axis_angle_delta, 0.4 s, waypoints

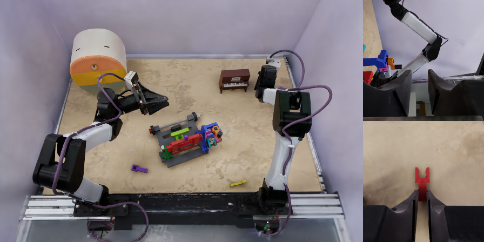R 561 -398 25, 77 -35 -54, -39 -92 5, 13. L 312 67 266, 37 -93 5, 0 5 100, 25. Camera -162 13 966, 49 -1 -87, -1 -100 0

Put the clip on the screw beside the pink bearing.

right position: -0.5 0.7 12.3; rotation: -0.07 0.53 0.84 3.0; gripper: 0.0
left position: 7.9 -5.3 -9.1; rotation: 0.65 0.02 -0.76 13.8; gripper: 2.6
